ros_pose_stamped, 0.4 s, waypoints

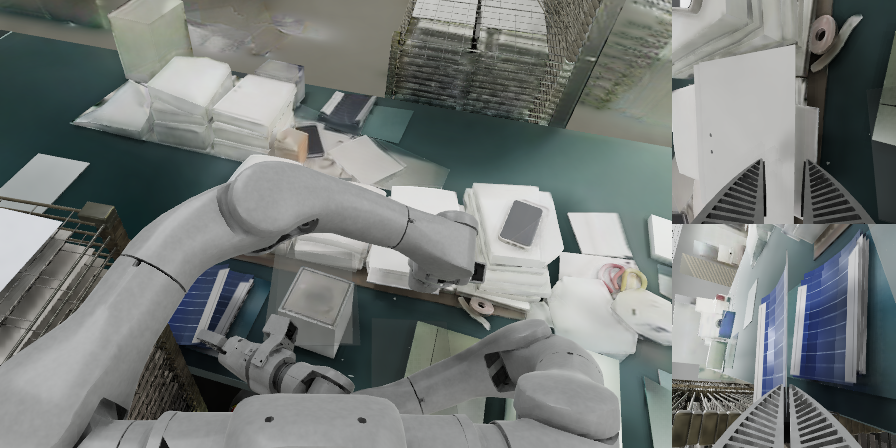R 369 240 111, 53 75 -39, -4 -44 -90, 2. L 515 -222 154, 56 -10 -82, -80 15 -57, 36. Camera -109 -4 982, 67 -3 -74, -1 -100 3
right_pose: {position: {x: 0.3693, y: 0.2399, z: 0.1113}, orientation: {x: -0.819, y: 0.160, z: -0.225, w: 0.503}}
right_gripper: {position: 0.0016}
left_pose: {position: {x: 0.5152, y: -0.2218, z: 0.1536}, orientation: {x: -0.608, y: 0.735, z: -0.229, w: 0.194}}
left_gripper: {position: 0.0363}

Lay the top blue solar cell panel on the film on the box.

right_pose: {position: {x: 0.3705, y: 0.2400, z: 0.1124}, orientation: {x: -0.819, y: 0.161, z: -0.224, w: 0.503}}
right_gripper: {position: 0.0000}
left_pose: {position: {x: 0.5153, y: -0.2216, z: 0.1537}, orientation: {x: -0.608, y: 0.735, z: -0.229, w: 0.195}}
left_gripper: {position: 0.0378}
